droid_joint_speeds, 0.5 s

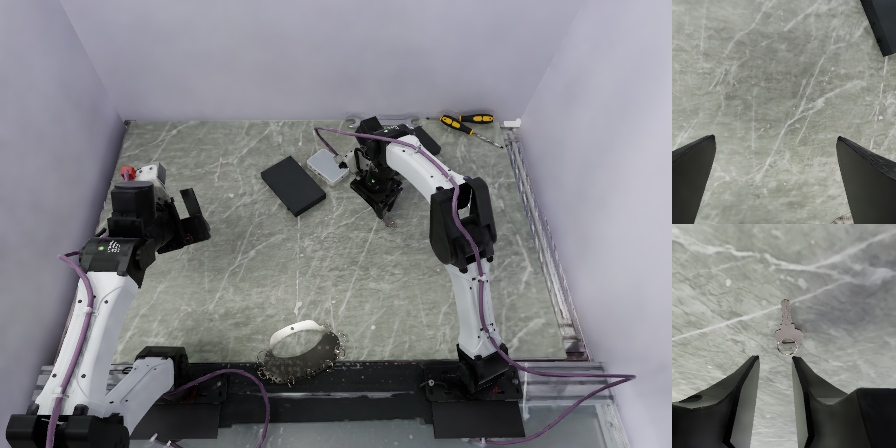R joints 23 130 111 -65 -2 -25, 403 -140 55, 8 6 -99, 75 -66 2, 25. L joints -1 53 52 -43 0 -18, 261 286 197, 73 -3 -69, 18 -96 23, 88. Camera -175 7 957, 51 -3 -86, -1 -100 3

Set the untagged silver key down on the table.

[0.03, 0.19, 0.21, -0.14, 0.03, -0.06, 0.73, 0.00, 0.00, 0.00, 0.00, 0.00, 0.00, 0.00]
